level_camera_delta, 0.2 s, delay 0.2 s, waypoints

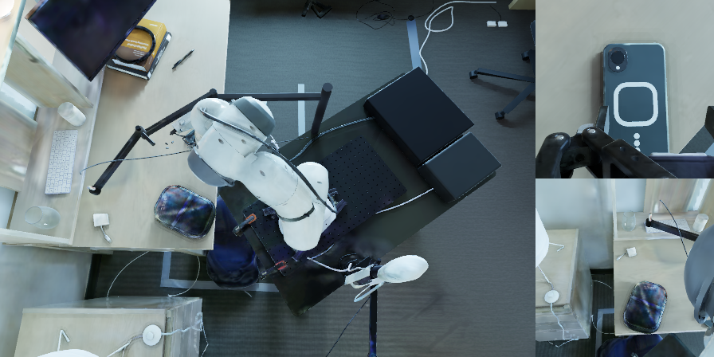R -268 1233 538, -28 91 31, 74 -1 68, 87. Camera 1291, 0 96 28, 100 0 0

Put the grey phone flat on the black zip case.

R501508493499499499499
